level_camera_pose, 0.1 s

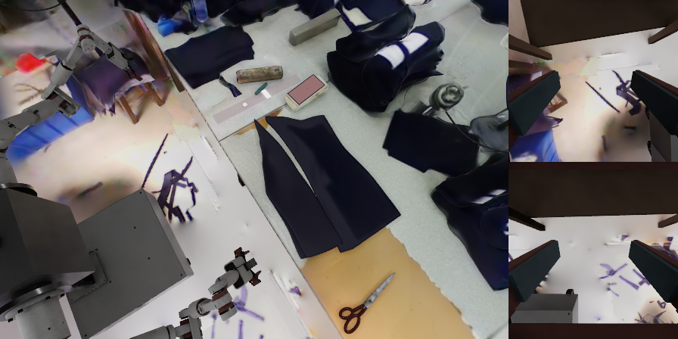R -4 1105 -10, 32 93 20, 53 0 -85, 78. L -580 1120 885, 27 95 13, 42 0 -91, 78. Base. Camera 1093, 0 95 32, 100 0 0
R499776247532593520553500415078 L355780471527595513542500409078 B500500500

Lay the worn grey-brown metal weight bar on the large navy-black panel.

R499773247 L355776471527595513542500409078
